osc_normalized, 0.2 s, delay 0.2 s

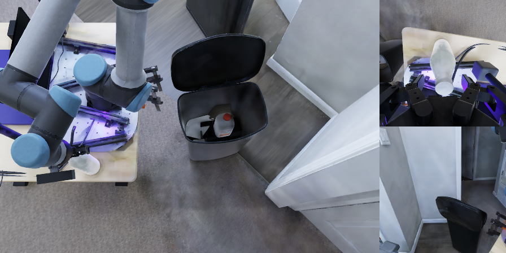R -32 -288 974, -5 20 -98, -99 -14 2, 68. Camera 328 -495 1929, 1 29 -96, 100 0 1

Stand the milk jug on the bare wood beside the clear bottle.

[0.044, 0.004, 0.167, 0.000, 0.000, 0.000, -0.61]
